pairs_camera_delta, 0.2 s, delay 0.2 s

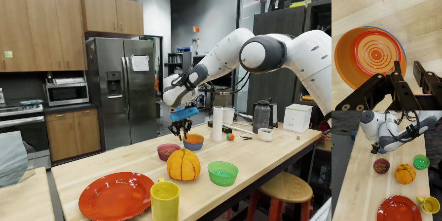R 93 148 1045, 22 93 29, -94 28 -19, 26. Camera 463, -2 -97 -24

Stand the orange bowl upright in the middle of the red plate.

position x=+0 y=+0 z=+0 grip=-26
